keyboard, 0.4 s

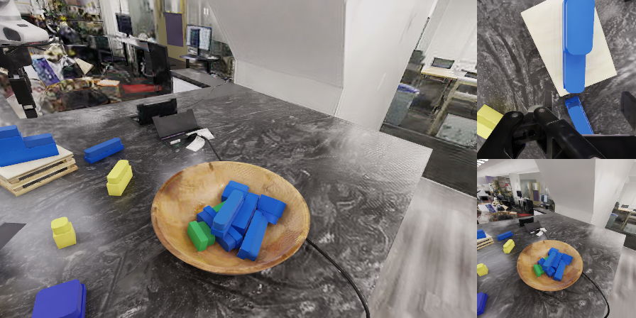R -520 268 591, 0 100 0, -61 0 79, 71. Camera 460, 5 52 85, 100 -10 0

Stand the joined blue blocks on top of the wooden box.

> x1
